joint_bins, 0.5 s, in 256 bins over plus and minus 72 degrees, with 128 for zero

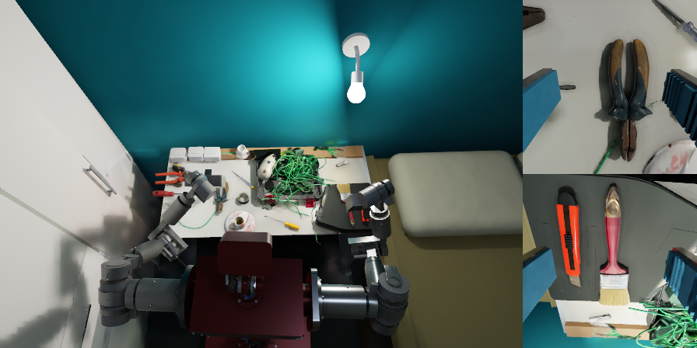R joints 146 -82 75 100 28 -141 22, 378 -392 168, 17 2 -98, -11 99 0, 73. L joints -121 -96 133 -96 -3 105 -45, 501 207 108, 38 -4 -92, 1 -100 4, 70. Camera -116 -49 1344, 48 3 -88, 4 -100 -2

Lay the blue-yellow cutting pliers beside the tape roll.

128 128 128 128 128 128 128 254 129 132 125 106 123 149 129 255
